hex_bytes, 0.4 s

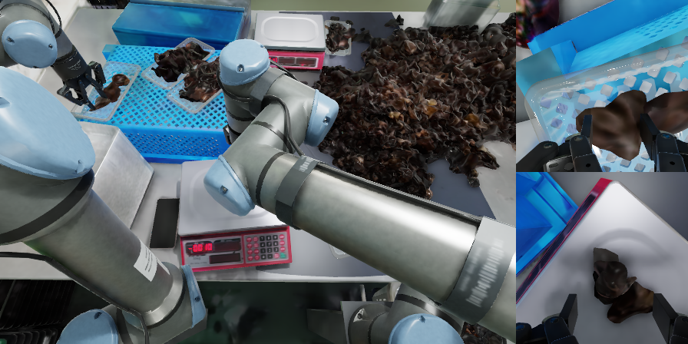R -23 558 319, 0 100 0, 71 0 -71, 67. L -486 569 541, -1 100 0, 42 0 91, 45. Camera 759, 0 89 46, 100 0 0

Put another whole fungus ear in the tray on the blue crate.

8008008008008008003BC8038028057FE7F07FD4F8
